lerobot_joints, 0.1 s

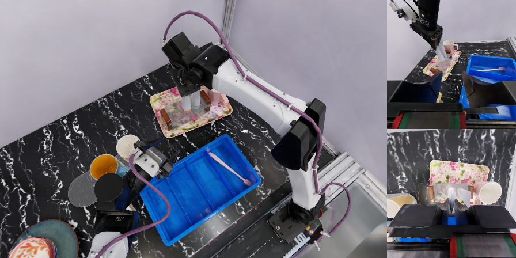R joints 14 124 123 -55 12 14, 512 -203 179, 58 -6 -81, -8 -100 2, 13. L joints -34 104 56 45 38 11, 363 -55 202, 32 -95 -3, -94 -31 -18, 56. Camera 153 2 757, 35 -24 -91, -56 -83 0
{"right_j1.pos": 14.0, "right_j2.pos": 124.1, "right_j3.pos": 122.7, "right_j4.pos": -54.7, "right_j5.pos": 11.5, "right_j6.pos": 14.5, "right_grip.pos": 15, "left_j1.pos": -34.3, "left_j2.pos": 103.7, "left_j3.pos": 56.2, "left_j4.pos": 45.2, "left_j5.pos": 37.6, "left_j6.pos": 11.1, "left_grip.pos": 66}

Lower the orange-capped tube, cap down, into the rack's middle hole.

{"right_j1.pos": 14.0, "right_j2.pos": 122.4, "right_j3.pos": 119.2, "right_j4.pos": -51.1, "right_j5.pos": 11.4, "right_j6.pos": 14.6, "right_grip.pos": 0, "left_j1.pos": -34.3, "left_j2.pos": 103.7, "left_j3.pos": 56.2, "left_j4.pos": 45.2, "left_j5.pos": 37.6, "left_j6.pos": 11.1, "left_grip.pos": 66}
